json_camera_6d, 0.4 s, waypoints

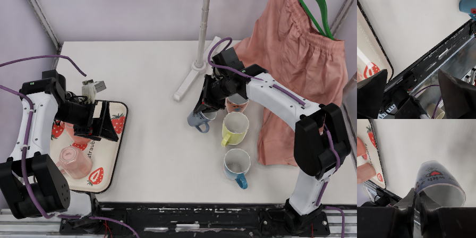R 62 -33 951, -53 20 83, 83 31 46, 7. L -214 51 870, 64 27 72, 75 -1 -67, 82. Camera 948, -3 -50 -87
{"right": {"position": [0.062, -0.033, 0.951], "rotation": [0.170, -0.930, 0.327, 0.834, 0.313, 0.455], "gripper": 0.007}, "left": {"position": [-0.214, 0.051, 0.870], "rotation": [0.167, -0.964, 0.208, 0.746, -0.014, -0.666], "gripper": 0.082}}

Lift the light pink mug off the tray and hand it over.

{"right": {"position": [0.064, -0.036, 0.973], "rotation": [0.102, -0.945, 0.312, 0.955, 0.180, 0.235], "gripper": 0.000}, "left": {"position": [-0.285, 0.067, 0.863], "rotation": [0.370, -0.882, 0.290, 0.850, 0.196, -0.489], "gripper": 0.083}}
